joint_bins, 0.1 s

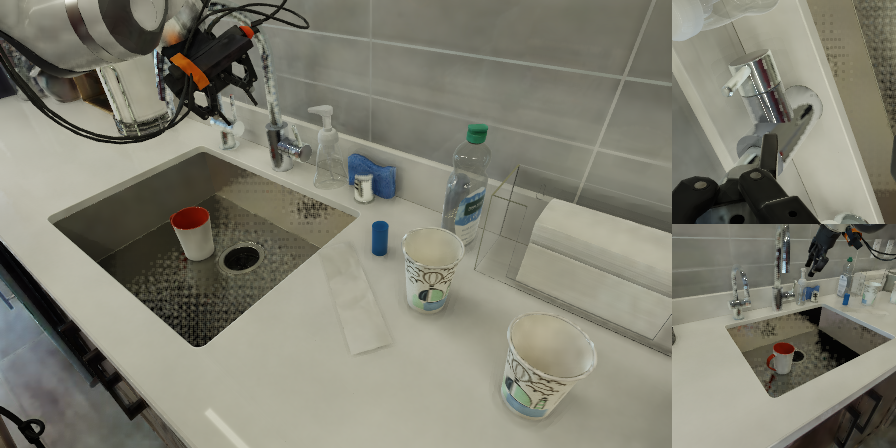R joints -9 8 22 -125 -20 161 -40, 647 157 210, 48 5 -87, -82 36 -44, 60. Camera 219 -460 498, 58 53 -62, 64 -76 -5

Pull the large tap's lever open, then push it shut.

127 135 127 135 124 127 119 152
